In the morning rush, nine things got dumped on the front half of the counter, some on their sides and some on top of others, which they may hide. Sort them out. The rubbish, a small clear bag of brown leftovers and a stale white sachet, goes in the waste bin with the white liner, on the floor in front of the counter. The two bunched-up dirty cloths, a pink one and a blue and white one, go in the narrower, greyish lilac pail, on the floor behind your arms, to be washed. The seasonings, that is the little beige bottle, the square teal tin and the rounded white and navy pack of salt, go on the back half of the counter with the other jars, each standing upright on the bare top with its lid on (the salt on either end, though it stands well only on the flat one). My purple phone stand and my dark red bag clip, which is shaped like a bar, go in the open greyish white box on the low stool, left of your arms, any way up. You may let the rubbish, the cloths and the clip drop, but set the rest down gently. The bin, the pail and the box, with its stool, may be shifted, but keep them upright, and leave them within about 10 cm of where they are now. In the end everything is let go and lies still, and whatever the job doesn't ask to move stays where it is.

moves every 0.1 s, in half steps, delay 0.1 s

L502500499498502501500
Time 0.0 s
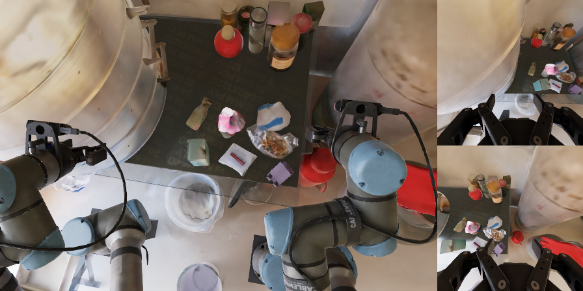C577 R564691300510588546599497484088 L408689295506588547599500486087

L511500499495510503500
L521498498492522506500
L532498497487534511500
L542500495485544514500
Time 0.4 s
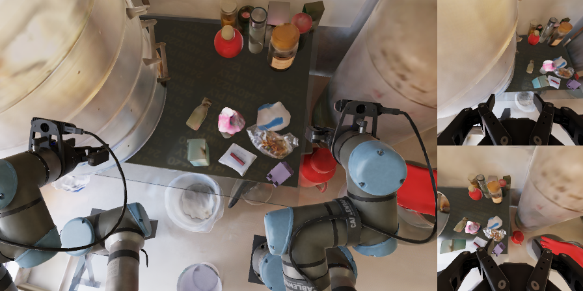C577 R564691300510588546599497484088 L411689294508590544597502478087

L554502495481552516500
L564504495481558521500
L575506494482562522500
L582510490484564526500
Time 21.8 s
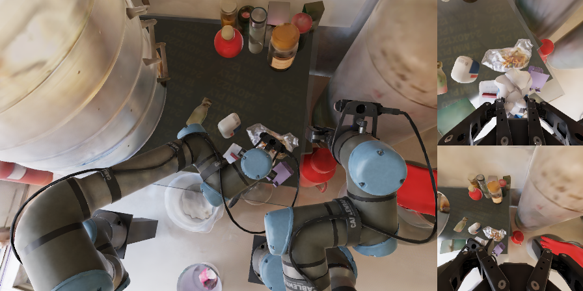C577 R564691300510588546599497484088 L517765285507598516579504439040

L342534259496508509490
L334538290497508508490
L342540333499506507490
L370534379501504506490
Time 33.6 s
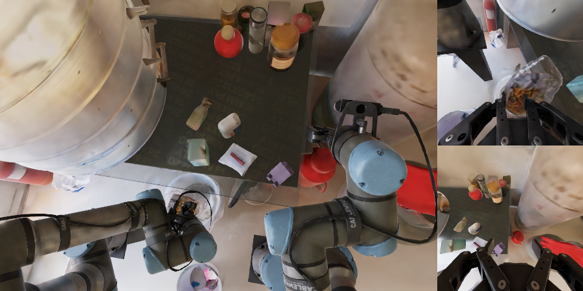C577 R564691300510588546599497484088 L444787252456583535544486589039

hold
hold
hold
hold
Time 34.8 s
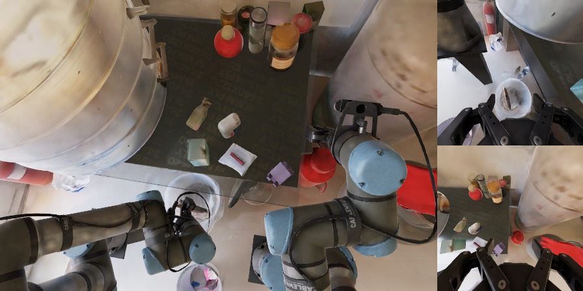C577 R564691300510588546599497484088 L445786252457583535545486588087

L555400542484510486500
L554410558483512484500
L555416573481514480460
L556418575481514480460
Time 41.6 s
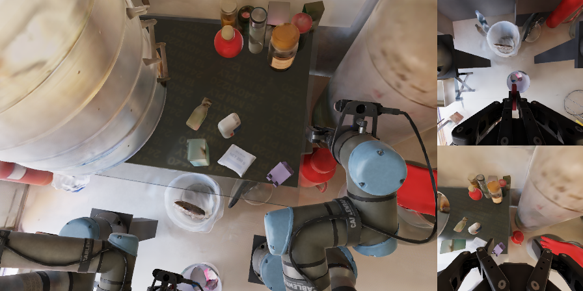C577 R564691300510588546599497484088 L444767189499600505596503473011

L377524465503538505490
L424516482501524502490
L466508495500510500490
L490502498
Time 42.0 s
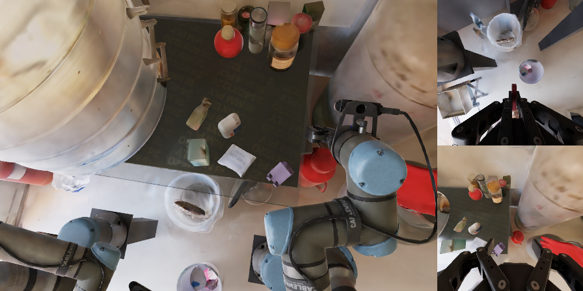C577 R564691300510588546599497484088 L424771182498600507588505452011

hold
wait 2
L498502496499502503490
L494506487499506503490
L488510472498514501490
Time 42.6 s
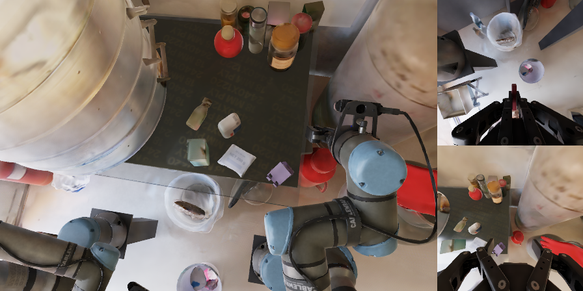C577 R564691300510588546599497484088 L423771182497600507587506452011

L483514453499520498490
L473520437498528501490
L460526424498534501490
L444532416496540502490
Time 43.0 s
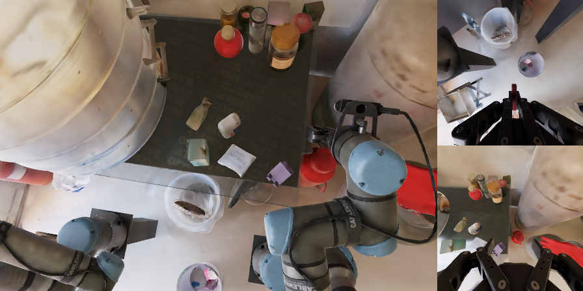C577 R564691300510588546599497484088 L418775171497600507578506438011

L427540409496544502490
L410546406497548504490
L392554404497552504490
L370560411497554504490
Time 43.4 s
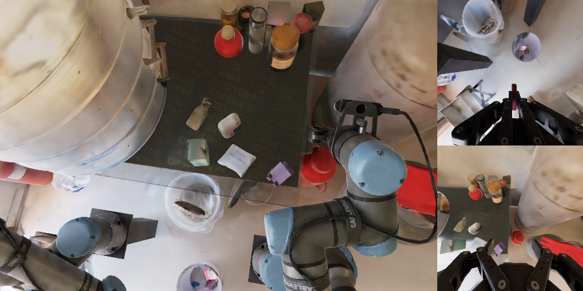C577 R564691300510588546599497484088 L405782157498600506559506420011

L351566420497556504490
L332572437497558504490
L318576454497558504490
L308582478498558505490
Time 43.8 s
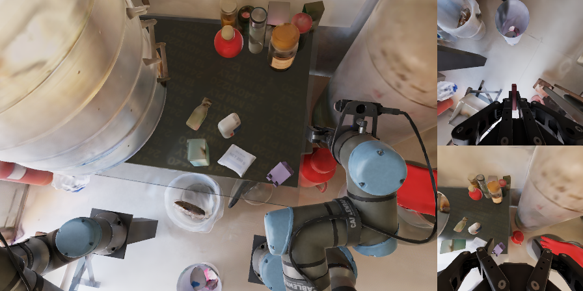C577 R564691300510588546599497484088 L377795143497600505526506404011

L303584500500558504490
L302586525500558504490
L310584548500556504490
L322582569500554504490
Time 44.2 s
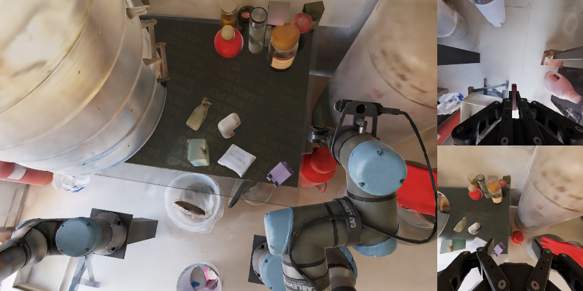C577 R564691300510588546599497484088 L336812146496600506485506401011

L338580583500550504490
L354576593502546504490
L375570598502542504490
L396562597502538504490
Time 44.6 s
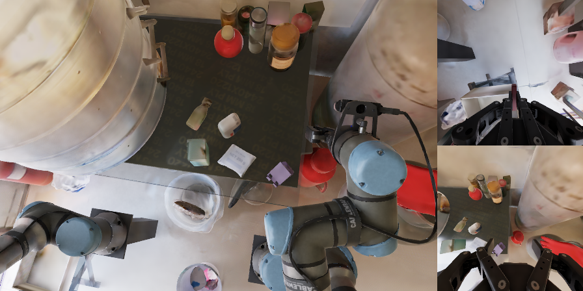C577 R564691300510588546599497484088 L312825160496600508459506409011

L420552589501532502490
L439542575501526502490
L456532555501520502490
L474520533501512502490
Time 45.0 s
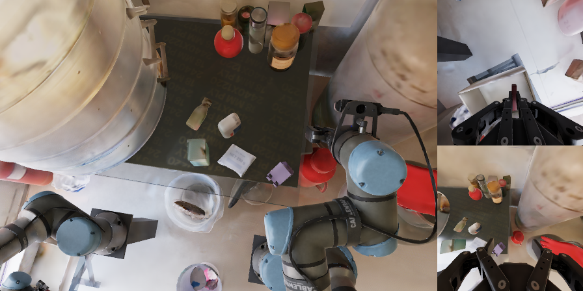C577 R564691300510588546599497484088 L297835177496599510440506420011

L487508513
L496502502
hold
hold
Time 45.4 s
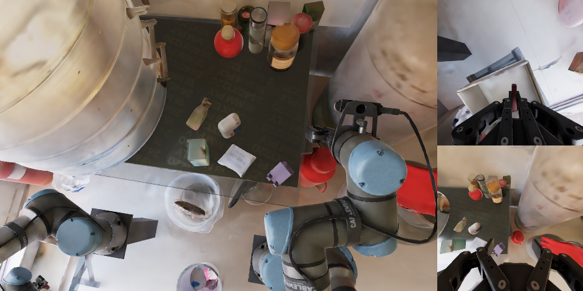C577 R564691300510588546599497484088 L295836179497599510438506421011

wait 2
L499498498498500501540
L500496500500500500540
L501496502500500500540
L501496502500500500540
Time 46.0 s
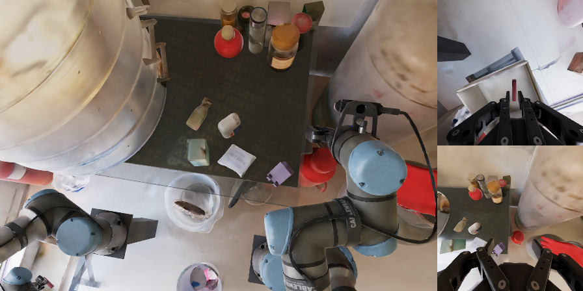C577 R564691300510588546599497484088 L295836179496599510438506421029

L512466492500498500540
L525436487500498500538
L546420479501496502525
L558430478501494502512
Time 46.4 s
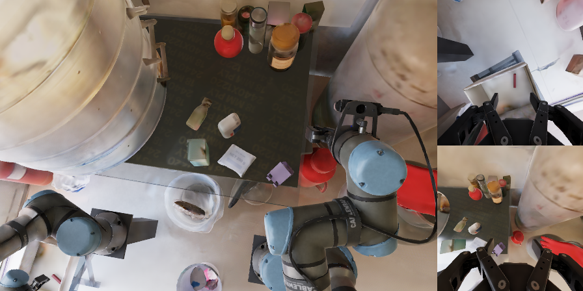C577 R564691300510588546599497484088 L299827177496599510439506421087

L570438474503492501500
L572442473503494501500
L547464483
L520486495
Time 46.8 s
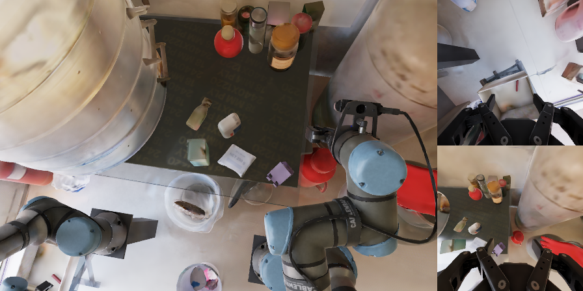C577 R564691300510588546599497484088 L310817173495599511442506419087

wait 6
L504498496500498500500
L517492485500492500500
L538482468499484498500
L560472450501474497500
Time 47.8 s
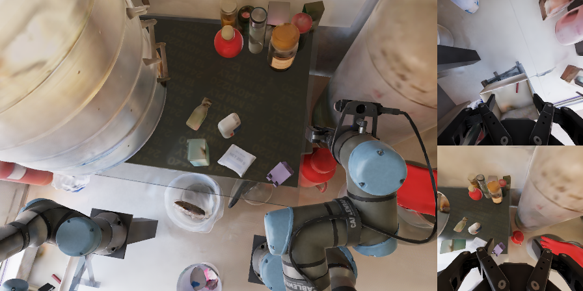C577 R564691300510588546599497484088 L313816171494599511445506417087

L583462438500468496500
L603456433500460496500
L622448432500454496500
L642446440502448495500
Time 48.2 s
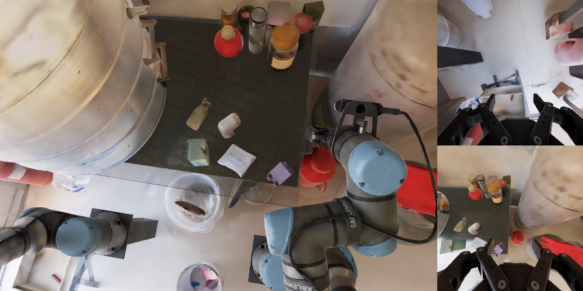C577 R564691300510588546599497484088 L329809160495599510464508407087

L658440450502446495500
L668438465502442495500
L676436486502438495500
L678436507504436494500
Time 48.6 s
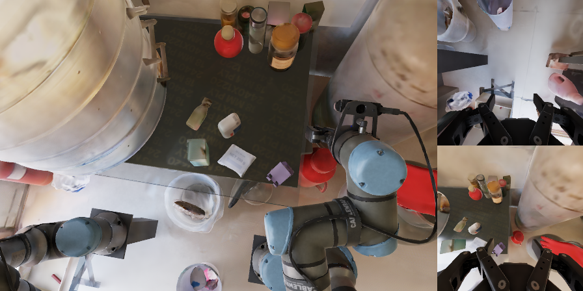C577 R564691300510588546599497484088 L358798152494599510499510400087

L674436527504436494500
L665438547504434496500
L652440563504434496500
L635444578506436495500
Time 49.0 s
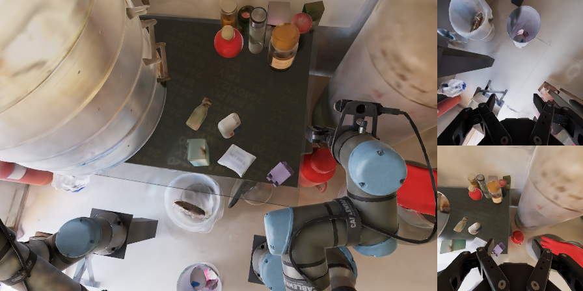C577 R564691300510588546599497484088 L392786159493599510545512411087

L617448587506440495500
L599452591505442497500
L580458592505446497500
L562464588506450499500
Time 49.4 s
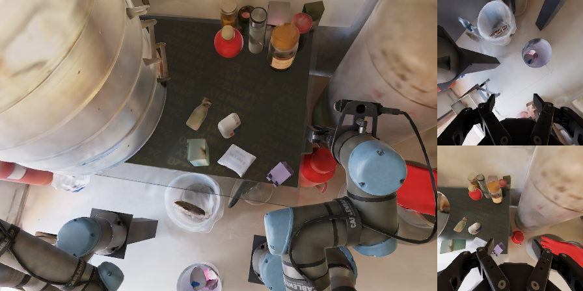C577 R564691300510588546599497484088 L410778173492599511571513431087

L545468580505456497500
L533474571504462500500
L523478555502470499500
L514486542503478501500
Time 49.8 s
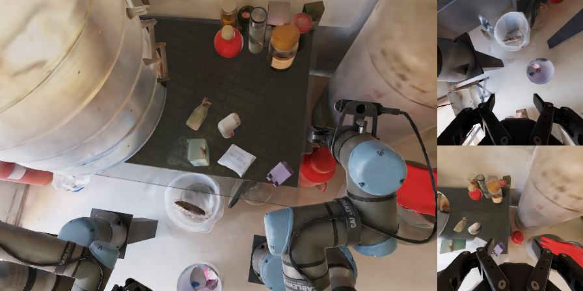C577 R564691300510588546599497484088 L418772188489599511588515456087

L508490525502488499500
L504496512
hold
hold
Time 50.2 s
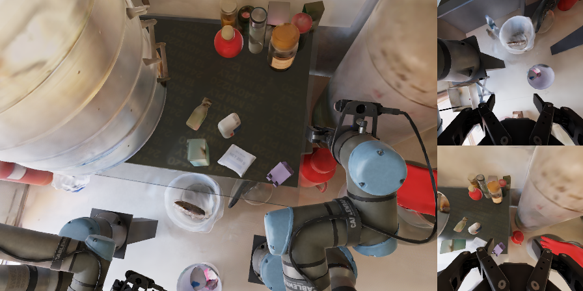C577 R564691300510588546599497484088 L419771191488599511591515461087

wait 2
L513496503500496500500
L547488510501484497500
L598478525503468496500
L649468546504452494500
